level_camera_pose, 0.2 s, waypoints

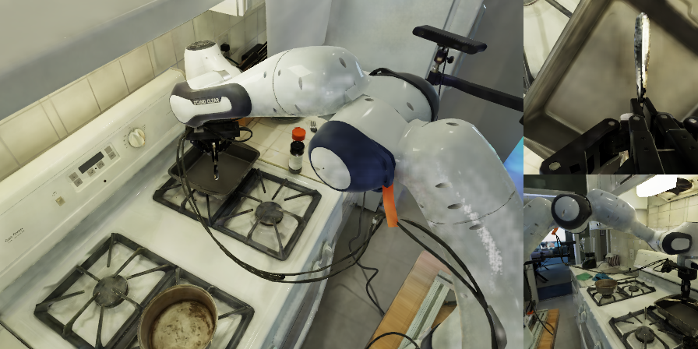R -136 682 740, 0 100 -1, -99 0 -12, 7. Camera 781, 0 71 70, 100 -1 0
R466670435500600499401500488007

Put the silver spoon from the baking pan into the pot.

R466670432501600499401500488000
